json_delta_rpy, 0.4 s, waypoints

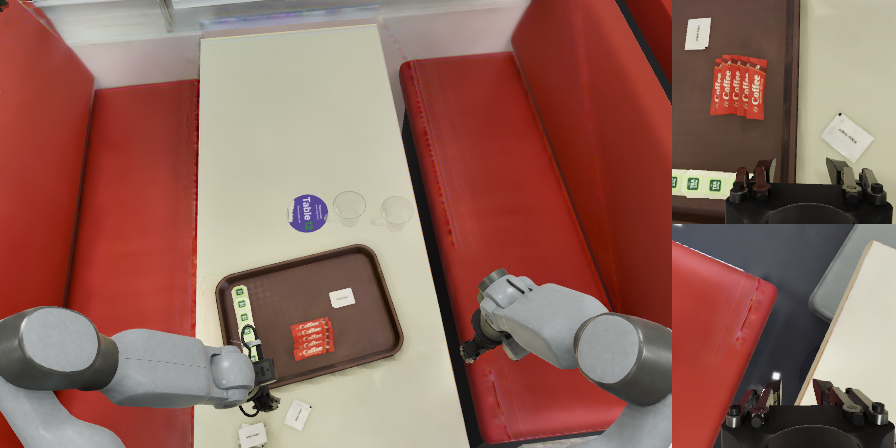R 431 -280 95, 0 0 -100, -55 84 0, 35. L 353 154 84, 21 -20 -96, -94 -32 -14, 57. Camera 61 -6 1308, 50 3 -87, 4 -100 -1

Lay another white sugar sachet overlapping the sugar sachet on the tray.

{"right": {"position": {"x": 0.1, "y": 0.0, "z": 0.0}, "grip": 0.40}, "left": {"position": {"x": -98.5, "y": 73.1, "z": -12.4}, "rotation": {"roll": -8.8, "pitch": 5.1, "yaw": -0.8}, "grip": 0.65}}
